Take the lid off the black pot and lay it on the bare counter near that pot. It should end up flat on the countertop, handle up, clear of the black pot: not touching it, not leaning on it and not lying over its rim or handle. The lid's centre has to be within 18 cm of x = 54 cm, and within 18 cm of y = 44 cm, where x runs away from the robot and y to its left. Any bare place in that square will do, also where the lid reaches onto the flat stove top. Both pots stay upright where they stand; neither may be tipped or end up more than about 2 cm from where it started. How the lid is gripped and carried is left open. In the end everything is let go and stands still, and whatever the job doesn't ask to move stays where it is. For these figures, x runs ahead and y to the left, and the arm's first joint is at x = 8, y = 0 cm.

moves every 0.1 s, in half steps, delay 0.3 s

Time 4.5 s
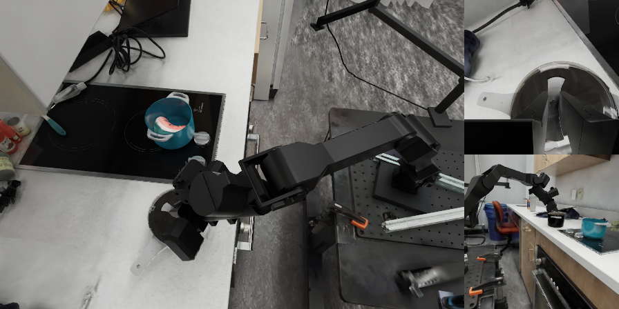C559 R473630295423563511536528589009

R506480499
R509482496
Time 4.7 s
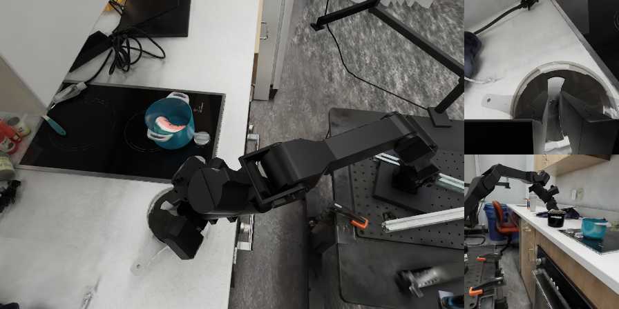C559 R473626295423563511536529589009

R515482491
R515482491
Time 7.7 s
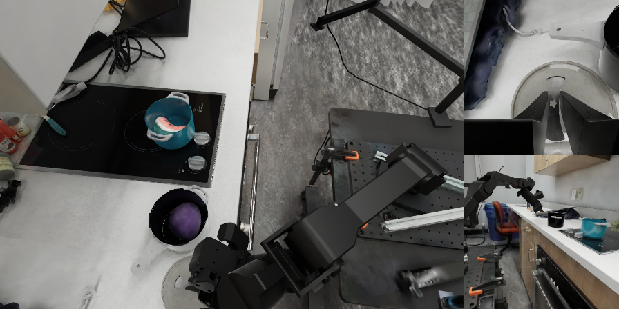C559 R482636262424565497522529593009

R495532497
R495532497498500496492
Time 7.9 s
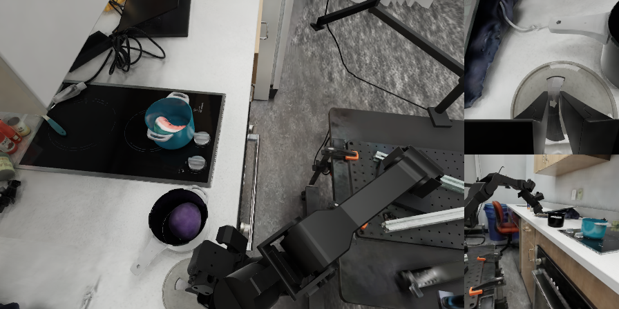C559 R481639262425566498522528593009

R495532497
R498532499
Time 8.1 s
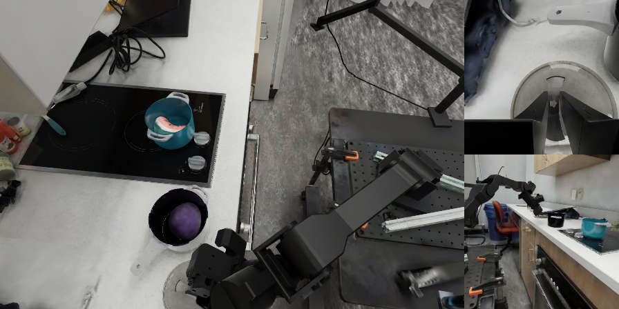C559 R481642262426567497522529593009

R499530497
R499520497
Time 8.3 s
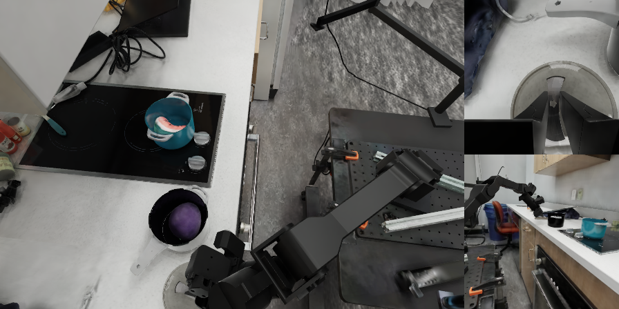C559 R481645261427568497523529593009

R498512499
R500510500
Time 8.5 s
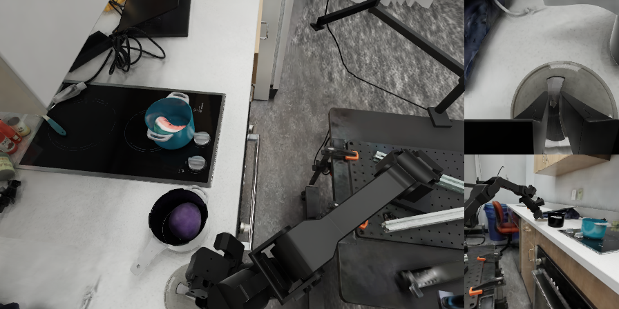C559 R481649261427568497523529593009

R500510500
R500508500
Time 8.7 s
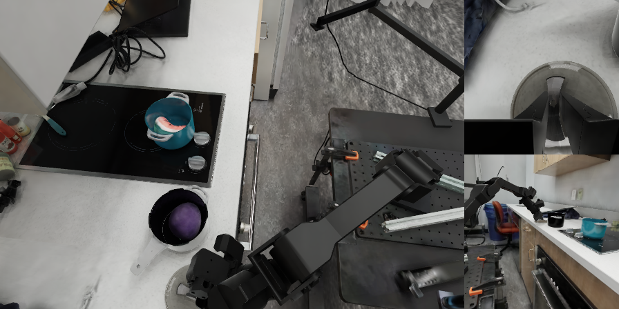C559 R481649261427568497523529593009

R500506500501500498515
R500506500501500498515
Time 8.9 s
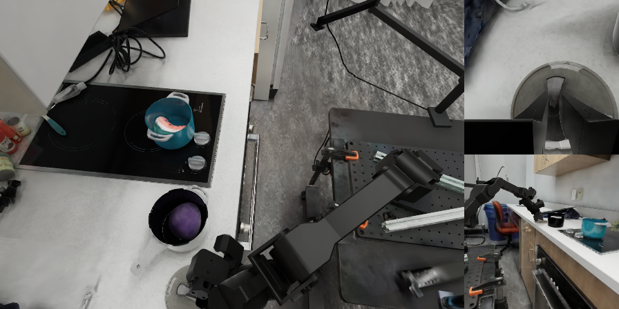C559 R481650261427568497523529593009

R500504500501500498514
R502508501
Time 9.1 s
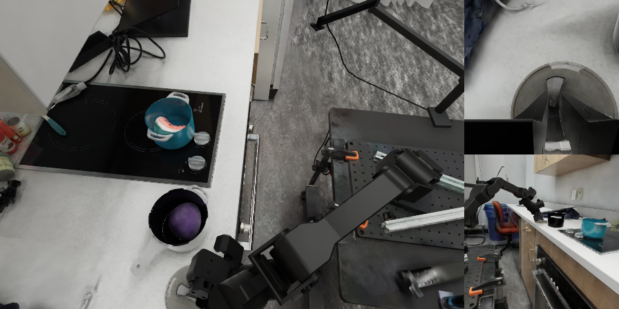C559 R481650261427568497523529593009

R502506501
R502506501
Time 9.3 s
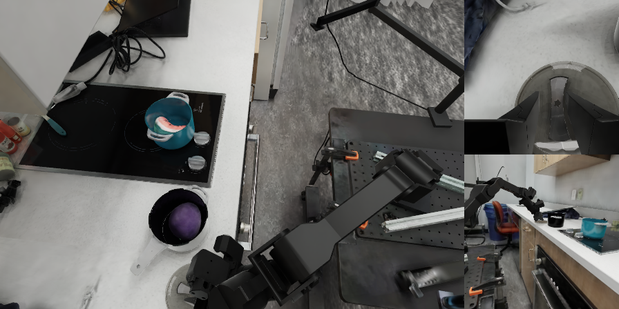C559 R481650261427568497523529593025

R500504500
hold
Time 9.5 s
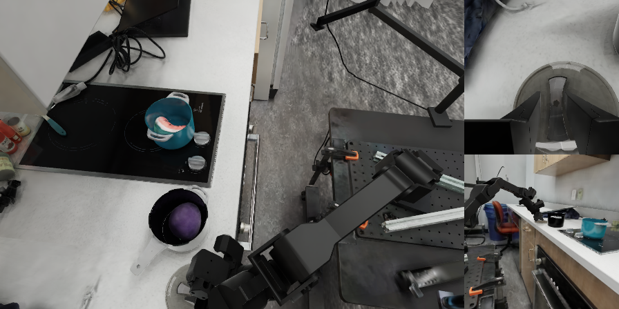C559 R481650261427568497523529593023

R501492503
R503484507
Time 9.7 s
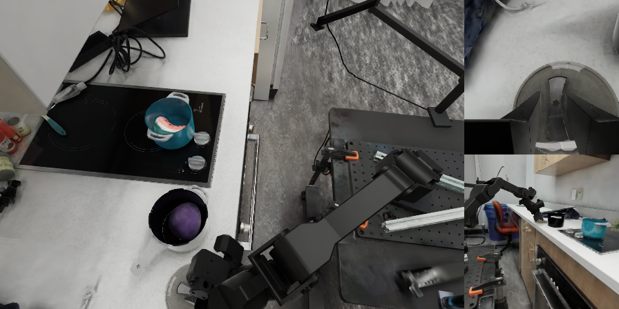C559 R481650261427568497523529593023

R506476506500500500540
R506468506500500500540
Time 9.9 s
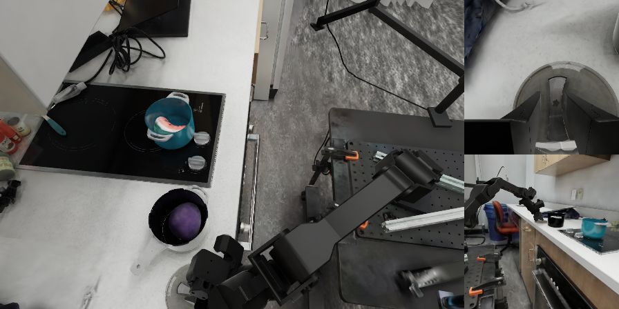C559 R481650261427568497523529593023

R505464508499500502540
R504470505499500502529
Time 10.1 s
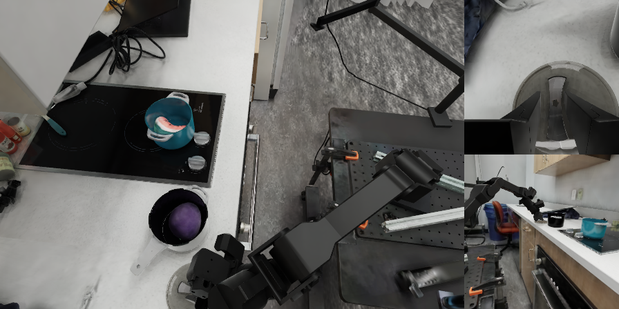C559 R481649262428569498524528593036

R505472503499500502515
R507468504
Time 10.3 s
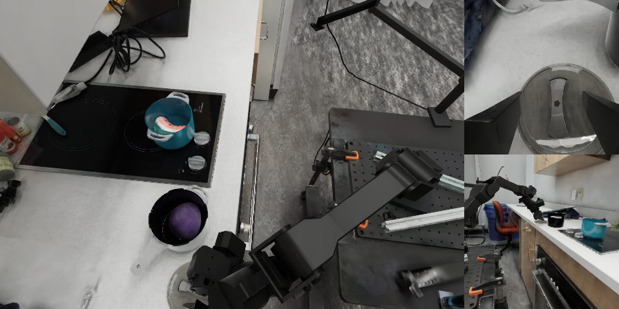C559 R482646263428569498524528593071

R508464505
R510462506
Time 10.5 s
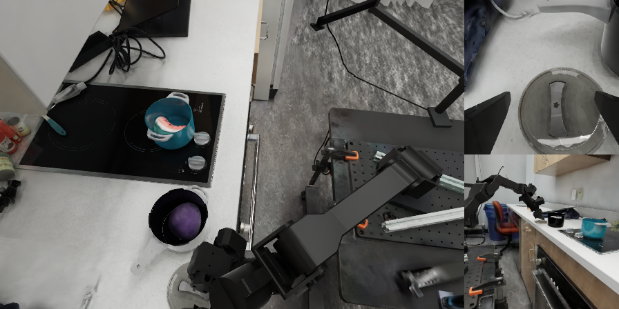C559 R482644263428569498524528593086

R508470505
R510468504
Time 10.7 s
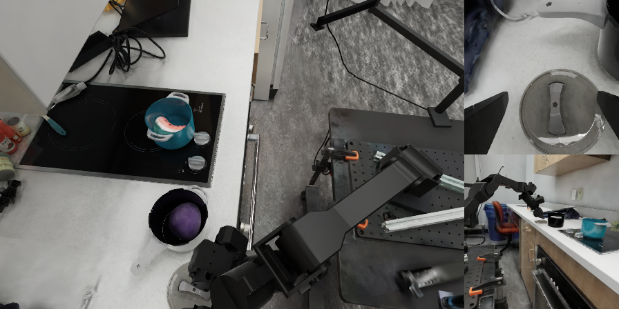C559 R483641264428569498524528593086

R512468503
R513464501
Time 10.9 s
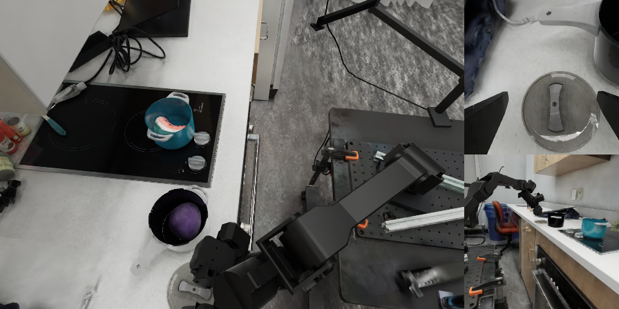C559 R484639264428569498524528593086

R509472501
R504484500
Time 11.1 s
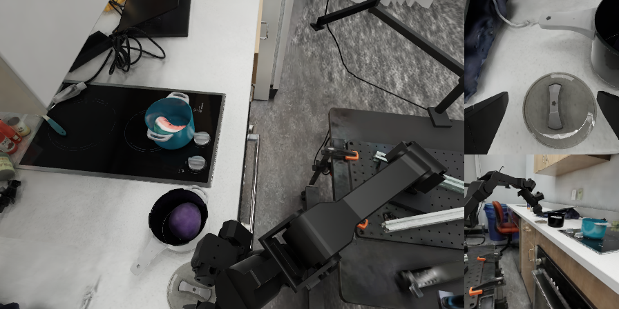C559 R485636265428569497524528593086

R502492501
R499494502
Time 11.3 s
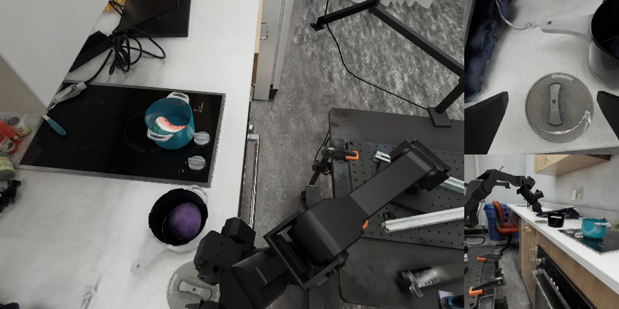C559 R486634265428569497523528593086

R500492500
R500490500
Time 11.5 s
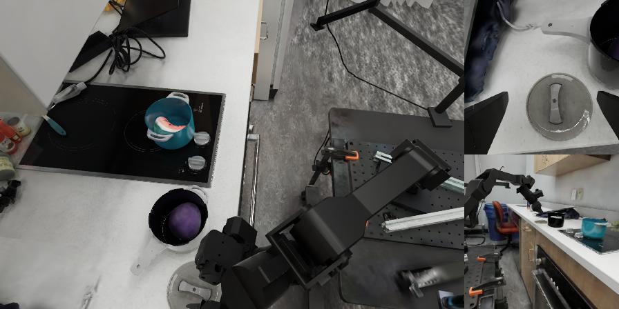C559 R486634265428569497523528593086

R500494500
R500494500
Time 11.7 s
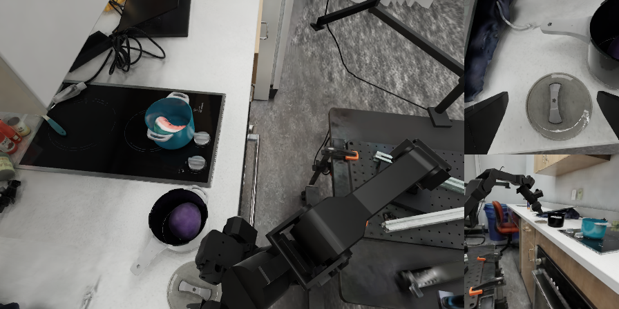C559 R486633265428569497523528593086

R500496500
hold
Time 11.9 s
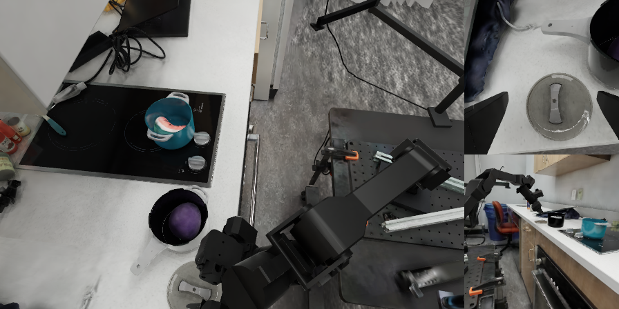C559 R486633265428569497523528593086

hold
hold
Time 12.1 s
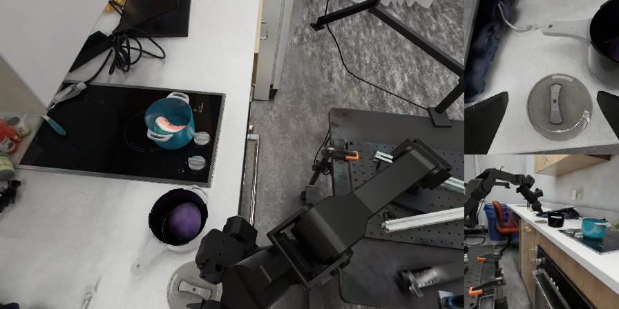C559 R486633265427569497523528593086

hold
hold
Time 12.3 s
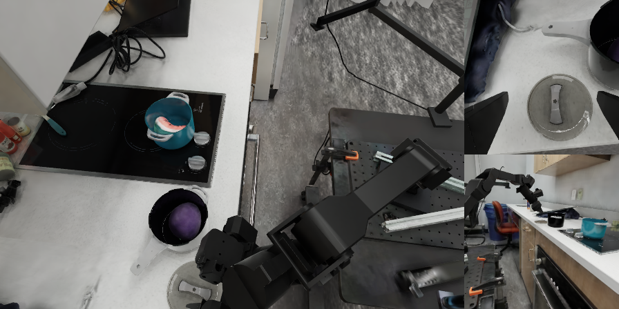C559 R486633265427569497523529593086

hold
hold
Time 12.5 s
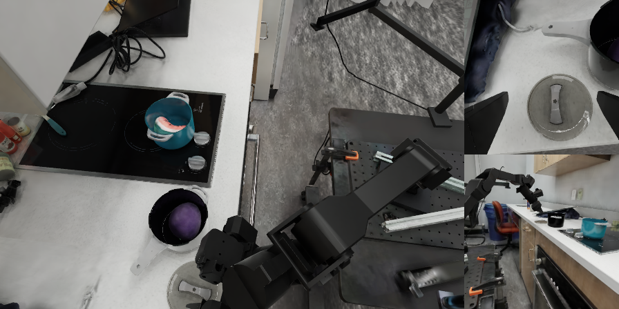C559 R486633265427569497523529593086

hold
hold
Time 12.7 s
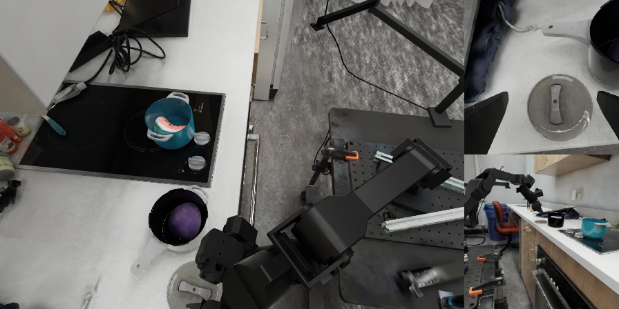C559 R486633265427569497523529593086

hold
hold
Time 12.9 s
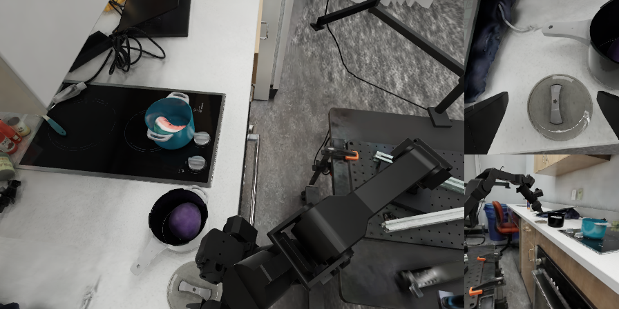C559 R486633265427569497523529593086

hold
hold
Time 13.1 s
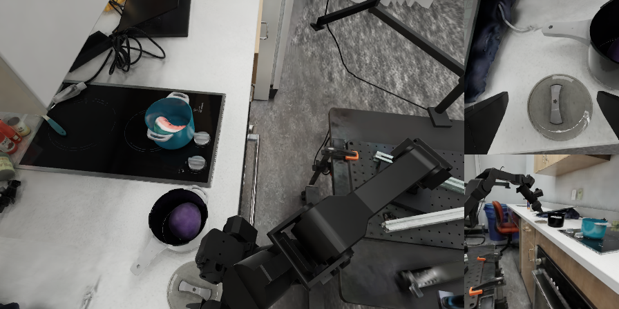C559 R486633265427569497523529593086

hold
hold
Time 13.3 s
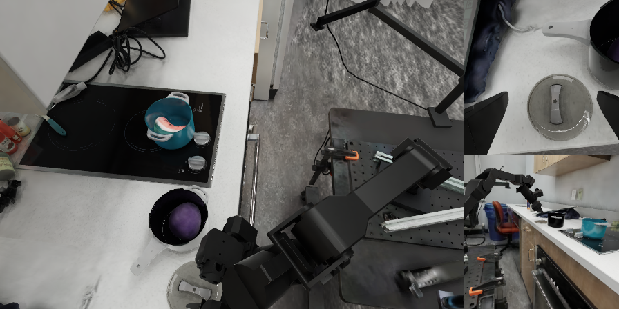C559 R486633265427569497523529593086

done
